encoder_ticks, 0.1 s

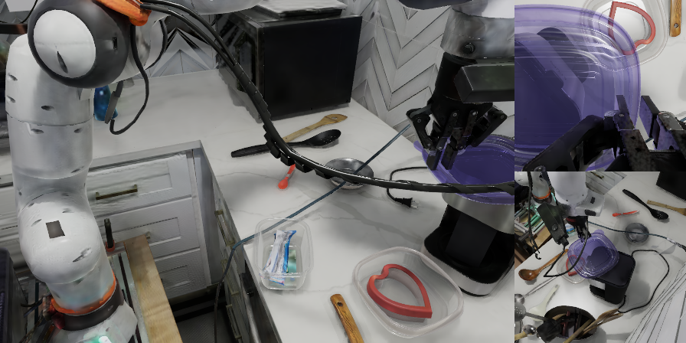R joints 7 15 -40 -77 12 90 -97, 568 -268 283, 2 1 -100, -91 42 -1, 19. Camera 118 -554 592, 35 74 -58, 90 -44 -2
2126,2214,1592,1168,2181,3075,939,19

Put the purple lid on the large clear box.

2132,2187,1587,1180,2165,3041,942,0
